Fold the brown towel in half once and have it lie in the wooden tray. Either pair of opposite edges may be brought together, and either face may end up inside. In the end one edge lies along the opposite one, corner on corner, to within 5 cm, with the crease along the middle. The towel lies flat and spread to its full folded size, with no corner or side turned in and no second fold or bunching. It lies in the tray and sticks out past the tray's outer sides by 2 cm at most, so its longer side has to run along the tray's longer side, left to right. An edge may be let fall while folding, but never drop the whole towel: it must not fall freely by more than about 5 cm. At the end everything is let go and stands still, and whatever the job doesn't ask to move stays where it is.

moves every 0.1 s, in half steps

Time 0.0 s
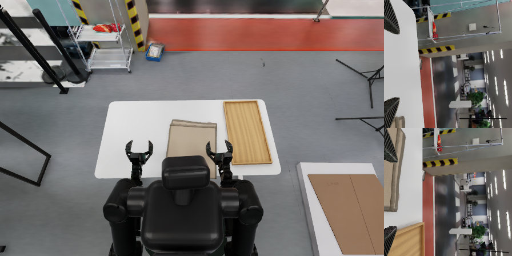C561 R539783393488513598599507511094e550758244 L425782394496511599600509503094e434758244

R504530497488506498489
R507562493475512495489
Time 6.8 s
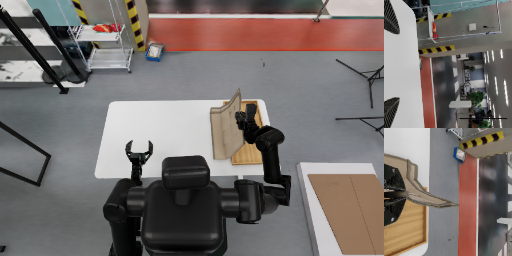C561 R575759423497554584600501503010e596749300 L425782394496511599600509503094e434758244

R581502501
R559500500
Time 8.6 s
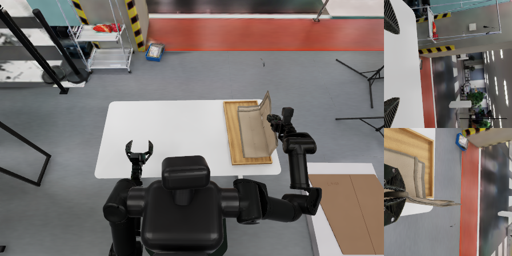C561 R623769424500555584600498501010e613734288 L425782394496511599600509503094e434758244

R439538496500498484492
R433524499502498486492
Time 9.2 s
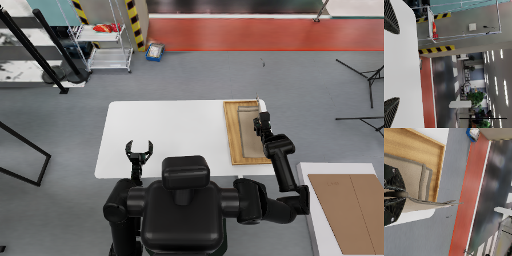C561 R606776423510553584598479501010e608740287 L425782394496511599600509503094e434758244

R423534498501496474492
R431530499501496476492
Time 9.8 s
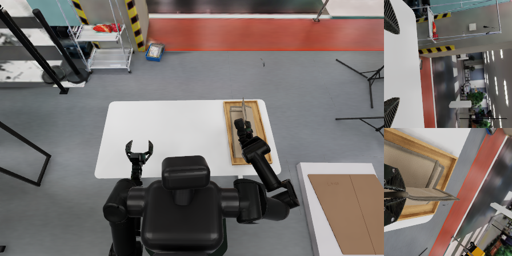C561 R588788423524547585587451503010e601747291 L425782394496511599600509503094e434758244

R458552500501498474492
R453556498499498478492
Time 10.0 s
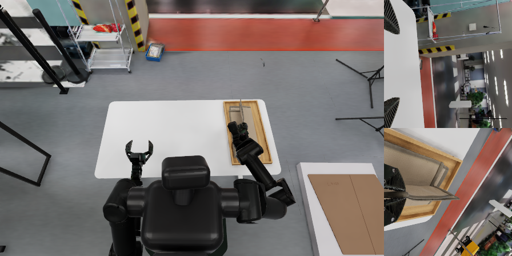C561 R585792423527545585583444503010e599749293 L425782394496511599600509503094e434758244

R470532500498498488492
R478526501501498490492
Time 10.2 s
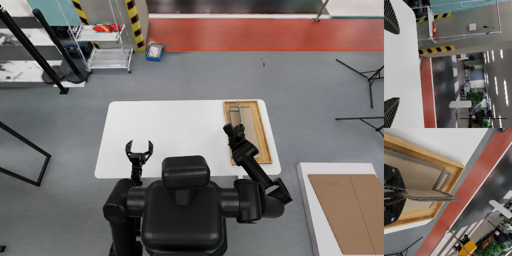C561 R581796422529544585580441504010e596750294 L425782394496511599600509503094e434758244

R488524502502500486492
R482532498498500488492
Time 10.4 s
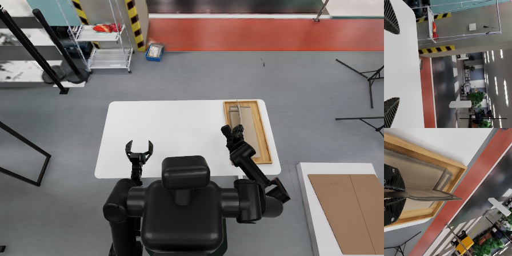C561 R580798423531541586576436503010e595752295 L425782394496511599600509503094e434758244

R484524500499500492492
R490520499499500492492
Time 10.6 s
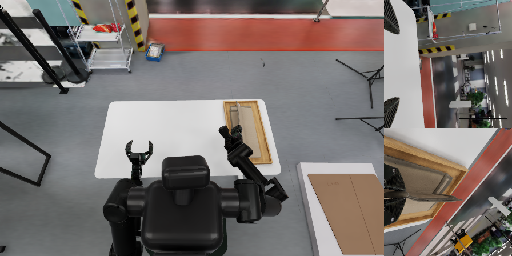C561 R579800423533540586575433503010e593752296 L425782394496511599600509503094e434758244

R492520499499500494492
R492516499499500494492
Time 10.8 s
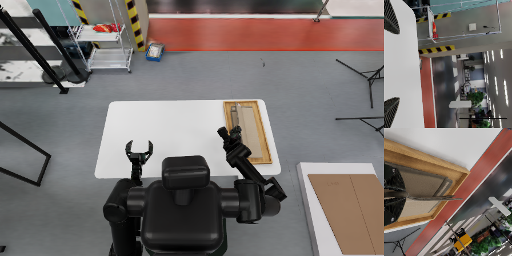C561 R578802423533540585573432503010e592753297 L425782394496511599600509503094e434758244

R492514499501500494492
R492514499501498494492
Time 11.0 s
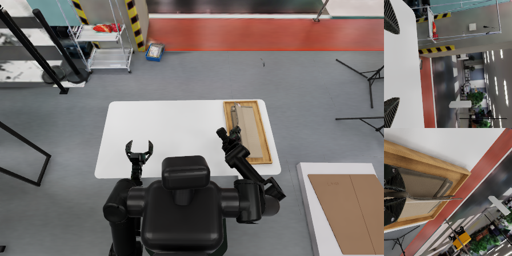C561 R578803423534539586572430503010e591754297 L425782394496511599600509503094e434758244

R494512501
R496504501e490508499
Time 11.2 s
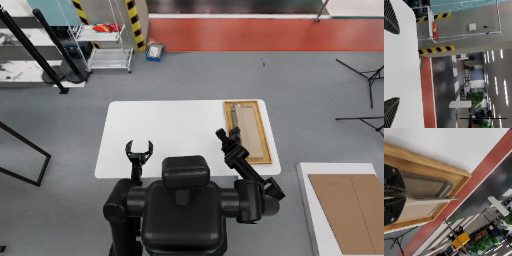C561 R577804423534538586571429503010e591754297 L425782394496511599600509503094e434758244

R498500502e490508497
hold
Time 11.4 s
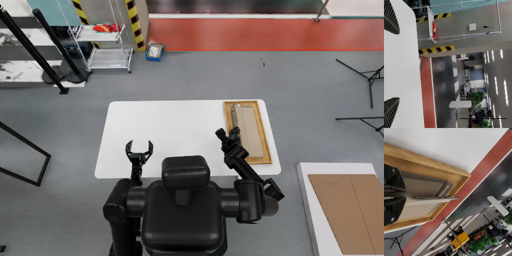C561 R577804423534538586571429503010e590754297 L425782394496511599600509503094e434758244

hold
hold
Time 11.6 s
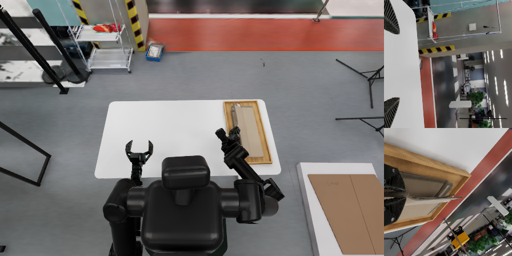C561 R577804423534538586571429503010e590754296 L425782394496511599600509503094e434758244

R500500500500500500527
R500500500500500500527
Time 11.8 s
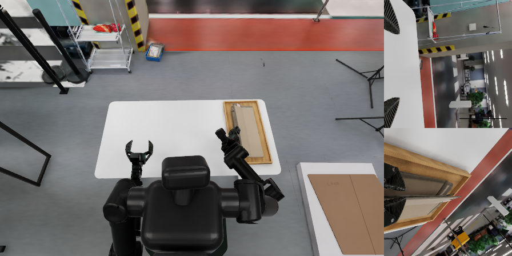C561 R577804423534538586571429503012e590754296 L425782394496511599600509503094e434758244

R500500500500500500523
R500500498500500500509
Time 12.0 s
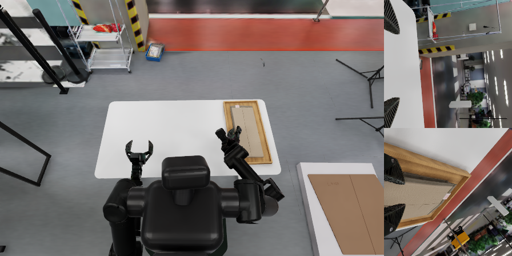C561 R577804423534538586571429503034e590755296 L425782394496511599600509503094e434758244

hold
hold
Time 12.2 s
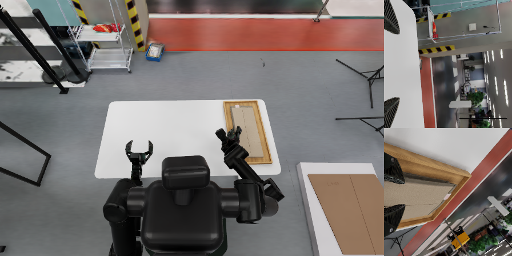C561 R577805423534538586571429503034e590755296 L425782394496511599600509503094e434758244

hold
hold
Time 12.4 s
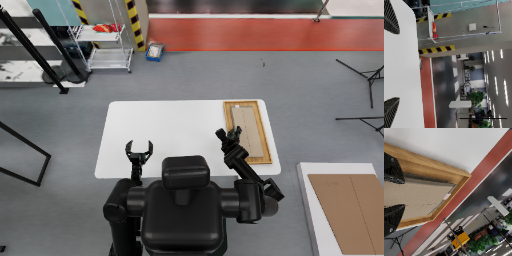C561 R577804423534538586571429503034e590754296 L425782394496511599600509503094e434758244

R508454485500500516507
R514410468502500532507
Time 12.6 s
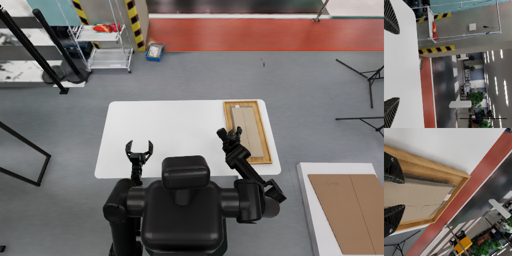C561 R577800420531542586576436504037e593753293 L425782394496511599600509503094e434758244

R526378466507500535512
R523382463507500535509
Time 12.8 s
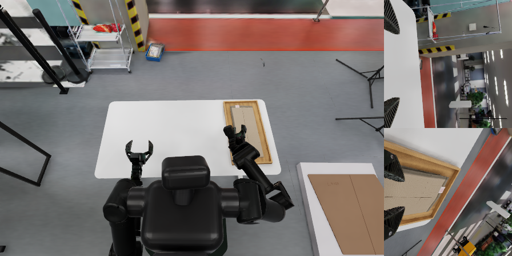C561 R579788417525544586584446503043e598750287 L425782394496511599600509503094e434758244

R525382460507500537512
R525382460505500538509
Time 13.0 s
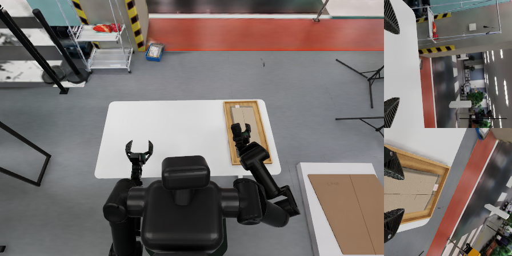C561 R580777412518546587591459503050e600748282 L425782394496511599600509503094e434758244

R529380460505502536512e496502456
R527378462507502537509e482514470
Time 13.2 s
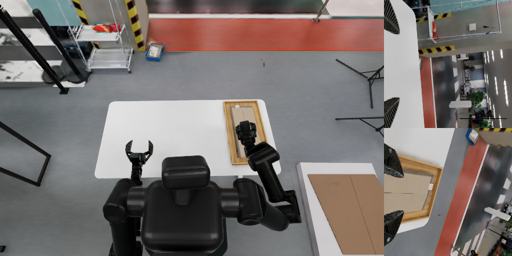C561 R582766408511547587596471503056e600748278 L425782394496511599600509503094e434758244

R519424479505502524506
R518468496505504505500
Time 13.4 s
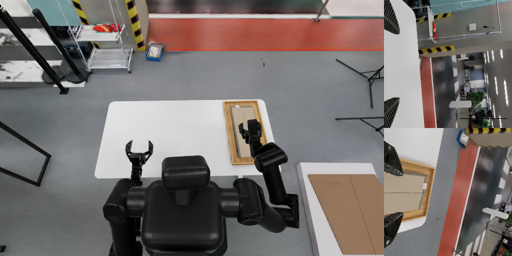C561 R585760407509546588597477502059e599749277 L425782394496511599600509503094e434758244

hold
hold
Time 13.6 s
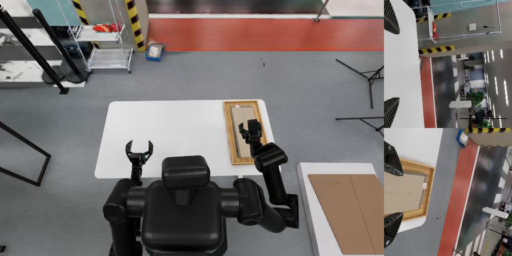C561 R585759407510546588597477501060e599749277 L425782394496511599600509503094e434758244

hold
hold
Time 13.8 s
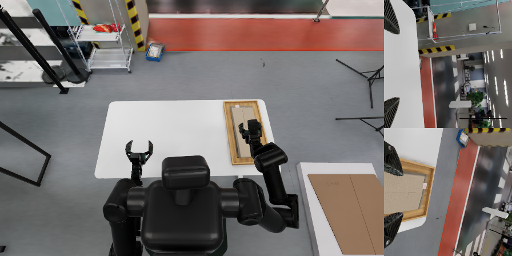C561 R585760407509546588597477501060e599749277 L425782394496511599600509503094e434758244

hold
hold
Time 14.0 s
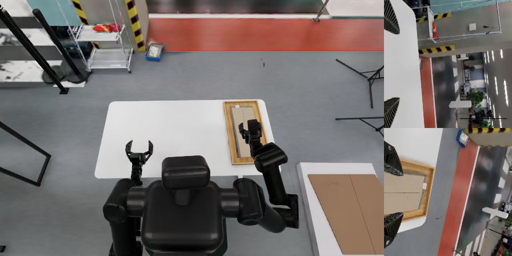C561 R584760407509546588597477501060e599749277 L425782394496511599600509503094e434758244

hold
hold
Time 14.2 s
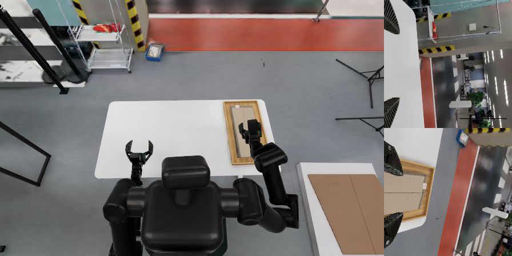C561 R584760407509546588597477501060e599749277 L425782394496511599600509503094e434758244

hold
hold
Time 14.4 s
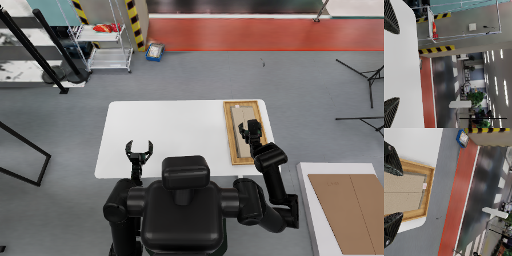C561 R584760407509546588597477501060e599749277 L425782394496511599600509503094e434758244

hold
hold
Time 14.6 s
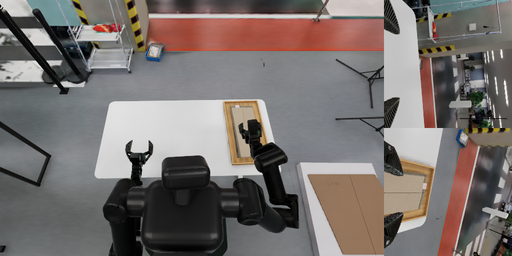C561 R584760407509546588597477501060e599749277 L425782394496511599600509503094e434758244

done
